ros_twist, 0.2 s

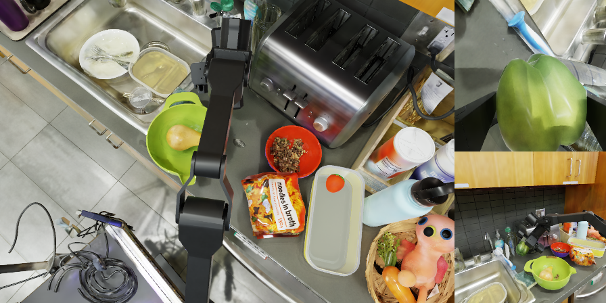R 530 331 111, 45 46 -77, 56 52 64, 74. Camera 173 35 742, 26 23 -94, 61 -79 -2

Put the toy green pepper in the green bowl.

twist: {linear: {x: -0.213, y: -0.046, z: 0.129}, angular: {x: -0.13, y: 0.42, z: 0.31}}
gripper: {position: 0.068}
